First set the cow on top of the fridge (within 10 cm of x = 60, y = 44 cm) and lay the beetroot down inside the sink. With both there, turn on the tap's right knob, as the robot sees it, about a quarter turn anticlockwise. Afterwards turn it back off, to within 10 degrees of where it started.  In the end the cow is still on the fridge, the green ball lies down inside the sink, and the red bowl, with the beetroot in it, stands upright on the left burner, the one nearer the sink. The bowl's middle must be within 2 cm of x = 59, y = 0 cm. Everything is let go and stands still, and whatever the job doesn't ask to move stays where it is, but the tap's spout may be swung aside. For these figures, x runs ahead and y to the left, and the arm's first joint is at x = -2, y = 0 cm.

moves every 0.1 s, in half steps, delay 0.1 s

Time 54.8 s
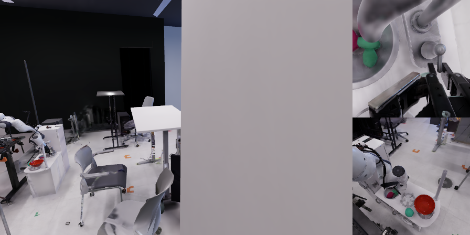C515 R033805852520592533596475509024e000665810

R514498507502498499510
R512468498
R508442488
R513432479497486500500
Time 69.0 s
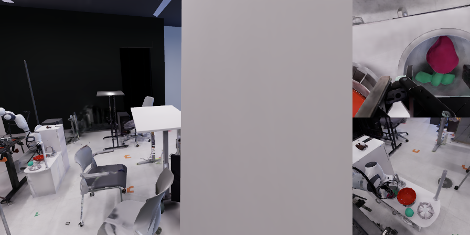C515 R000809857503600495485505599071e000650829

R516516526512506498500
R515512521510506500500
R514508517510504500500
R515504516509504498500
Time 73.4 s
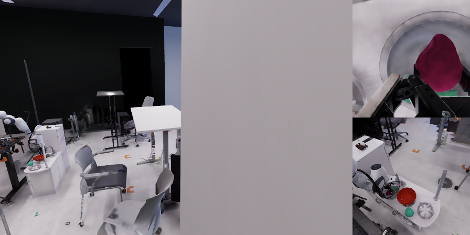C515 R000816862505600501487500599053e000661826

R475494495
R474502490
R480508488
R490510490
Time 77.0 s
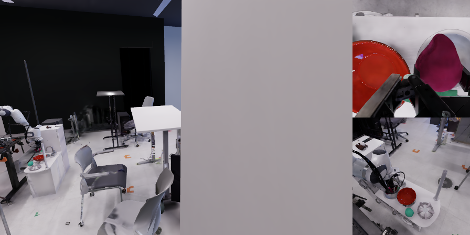C515 R000785844491600499468498595053e000628814

R528476418497490497490
R531508421501490489490
R532530425503488485490
R523528450503490485490
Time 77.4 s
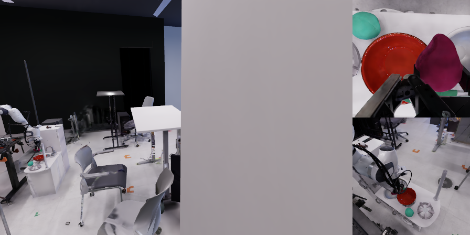C515 R005781832491600498465499594053e000624807

R526540456504490483490
R531548459508490481490
R539556455508488478490
R533546465506490482490
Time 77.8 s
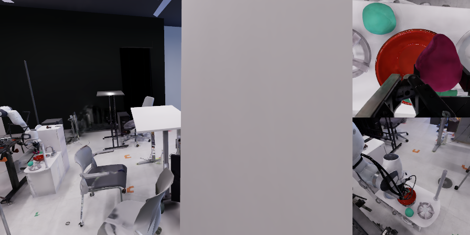C515 R010788823499600500462500592053e000629802

R530550473506492485490
R529548484504492486490
R528548493505494488490
R526544497504494489490
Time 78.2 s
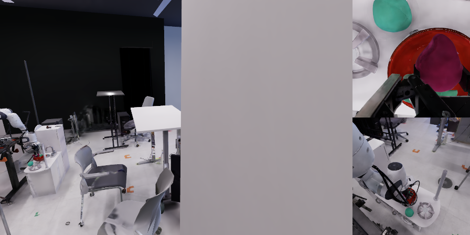C515 R013795818504600502460500592053e000636799

R520538502504494492490
R518532506504496492490
R515526509504496492490
R513522510502496493490
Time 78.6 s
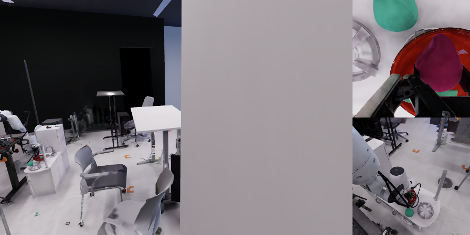C515 R014800817506600502459500591053e000642798

R510520510503496495490
R510520510503496495490
R509520508503496495490
R508514509502496496490
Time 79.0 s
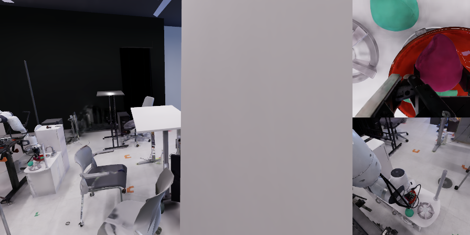C515 R015803817506600502459501591053e000645798

R506510508502496496490
R506504508502496496490
R506500508
R505498509
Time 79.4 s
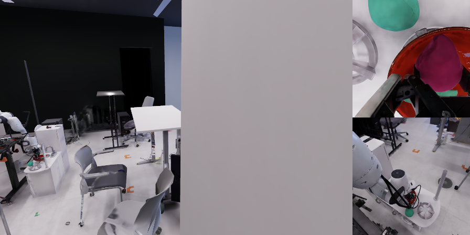C515 R015805817506600502459501591053e000647798

R504498507
R504498507
R502500506
hold
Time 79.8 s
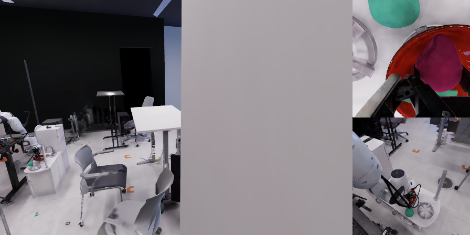C515 R015804818507600503457501590053e000647798

hold
hold
hold
hold
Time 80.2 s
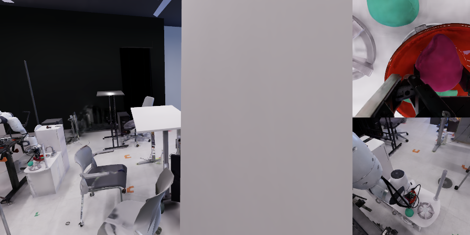C515 R016805818508600503457501590053e000647798

hold
R497498500500502500519
R497498500500502500519
R497498500500502500519
R497500500500502500513
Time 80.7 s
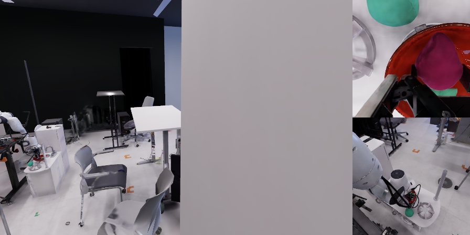C515 R016805818508600503457501590068e000647797

R496470498
R493438498
R482402510498490504500
R472372520495480507500
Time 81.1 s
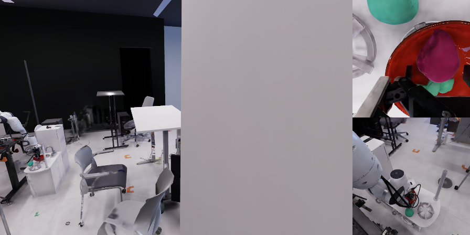C515 R016801819509599504457501590072e000643798

R457384504493466511500
R439410480489456515500
R436456444487450516516
R441494419487450516516
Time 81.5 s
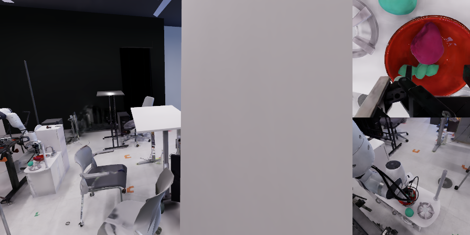C515 R014790820507600503445502583074e000633797

R456510417489458515513
R467520419490462513500
R477520431492464512500
R483522441492466509500
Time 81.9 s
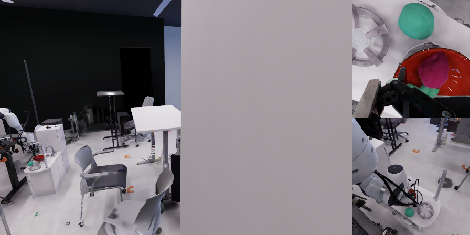C515 R007791808501600499428502570088e000631791

R487522449494470508500
R492516465495478507500
R496514470495482507500
R500512472494484505500
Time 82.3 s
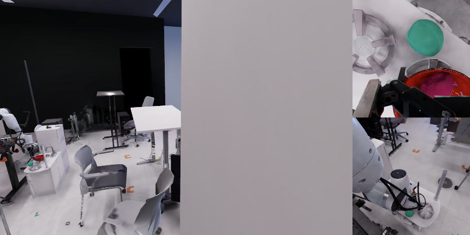C515 R005794803499600498421501562088e000632788

R501512473494484505500
R503512472494484505500
R503514469494484505500
R505514468494486505500
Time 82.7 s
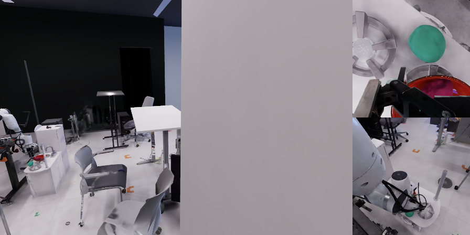C515 R004795801498600497418500558088e000633786

R505512468494486505500
R505510475494488505500
R506506479495490504500
R506504485494492502500
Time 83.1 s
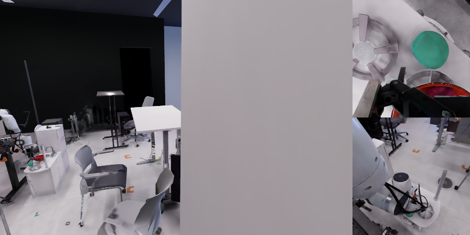C515 R004797798498600496416500555088e000634785

R507504486494494502500
R507502486494494502500
R507502486494494502500
R507502489496494501500
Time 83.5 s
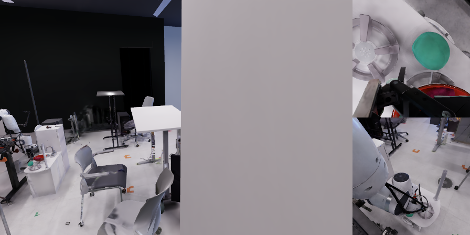C515 R004797798497600495416500554088e000634785

R505502493
hold
hold
hold
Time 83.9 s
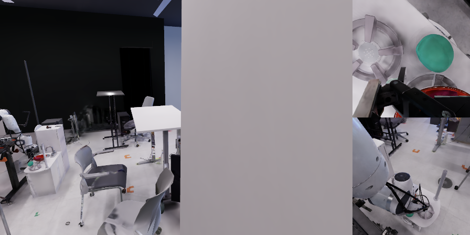C515 R005797797497600494415501552088e000635786

hold
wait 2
R496522501501506502500
R491546502501512502500
R491566502501512502500
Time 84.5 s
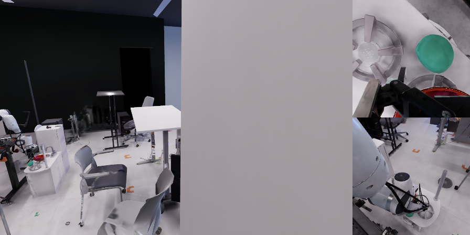C515 R004798797497600494414501552088e000636786

R494582502500512500500
R498576501502510499500
R504566502500510497500
R508550504500508497500
